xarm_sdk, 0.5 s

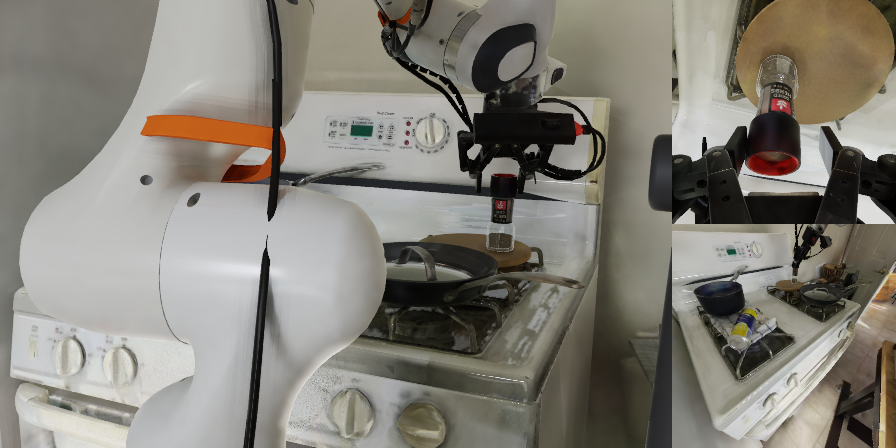R 744 -187 152, 47 7 -88, -15 99 0, 61. Camera -481 -205 358, 95 22 -22, 22 -98 0
arm.set_servo_cartesian([744.0, -187.4, 151.8, 179.9, 28.1, -171.5])
arm.set_gripper_position(581)

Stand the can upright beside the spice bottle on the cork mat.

arm.set_servo_cartesian([697.7, -113.9, 199.8, 175.6, 19.6, -182.5])
arm.set_gripper_position(583)
